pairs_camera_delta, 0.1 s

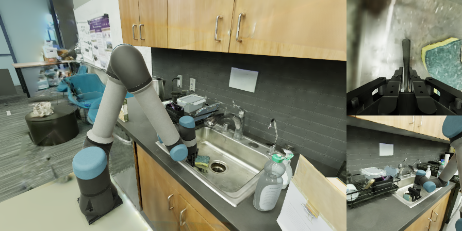R 109 279 997, 14 87 47, 62 -45 64, 9. Camera 695, 0 -91 -41

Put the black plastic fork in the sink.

position x=-2 y=+2 z=+0 rotation rx=-0.1 ry=-0.1 rz=+0.3 grip=-9
